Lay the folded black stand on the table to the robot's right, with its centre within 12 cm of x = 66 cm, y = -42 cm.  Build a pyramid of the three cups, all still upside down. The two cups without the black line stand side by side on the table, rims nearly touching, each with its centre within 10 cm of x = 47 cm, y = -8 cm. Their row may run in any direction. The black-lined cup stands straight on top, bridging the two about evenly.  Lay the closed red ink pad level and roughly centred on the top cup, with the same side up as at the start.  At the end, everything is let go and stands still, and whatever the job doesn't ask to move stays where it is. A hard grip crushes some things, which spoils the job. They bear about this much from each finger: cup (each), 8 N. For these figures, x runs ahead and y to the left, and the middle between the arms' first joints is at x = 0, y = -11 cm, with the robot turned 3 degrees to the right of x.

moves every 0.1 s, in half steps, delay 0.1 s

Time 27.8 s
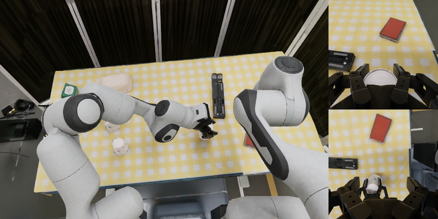C561 R576704350499600502499502400085e575621230 L554754363571570505507500400047e429650329

L502498504
L502496506
L502496506
L502496506
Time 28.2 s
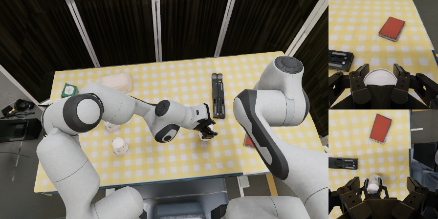C561 R576704350499600502499502400085e575621230 L554754363571570505507500400047e429650329

L502498506
L502500504
L502500504
hold
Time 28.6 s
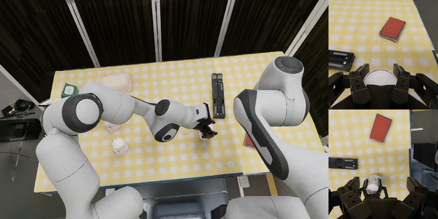C561 R576704350499600502499502400085e575621230 L554754363571571505507500400047e429650329

hold
hold
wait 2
L477502512
L450502526
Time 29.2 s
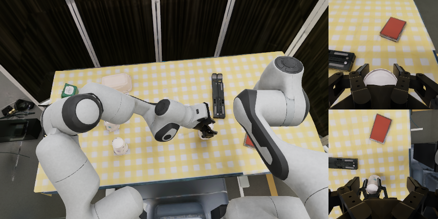C561 R576704350499600502499502400085e575621230 L554754364570571505507500400047e427650328

L425500540
L439498531
L437498529503504492500
L440500521501508492500
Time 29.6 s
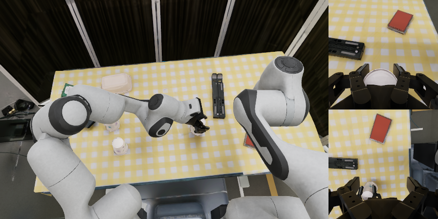C561 R576704350499600502499502400085e575621230 L542754371568573507510500401047e418652325

L434500521501508492500
L455498514503508490500
L450496520503506488500
L446498522503508490500
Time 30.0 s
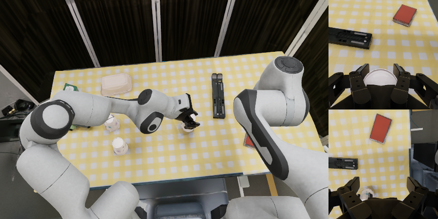C561 R576704350499600502499502400085e575621230 L532754376568573506510499400047e407657322

L436498527503508492500
L454496522503506490500
L454502526503504490500
L458510525503504490500
